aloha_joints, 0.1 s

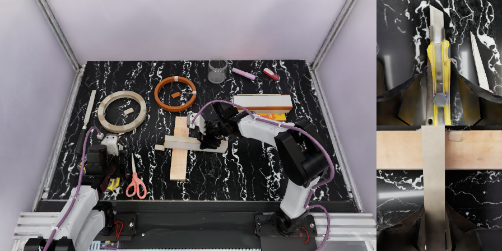R joints 32 104 62 -19 -36 -45, 292 -25 51, 2 72 -70, 100 -4 -1, 22. L joints -2 44 11 -13 1 1, 213 301 22, 70 -2 -72, -3 -100 0, 55. Camera -174 7 949, 52 2 -85, 1 -100 -2
[-0.028, 0.776, 0.192, -0.220, 0.011, 0.010, 0.64, 0.556, 1.812, 1.079, -0.324, -0.636, -0.788, 0.25]

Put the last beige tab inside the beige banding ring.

[-0.019, 0.765, 0.215, -0.264, 0.023, 0.018, 0.64, 0.556, 1.812, 1.079, -0.324, -0.636, -0.788, 0.00]
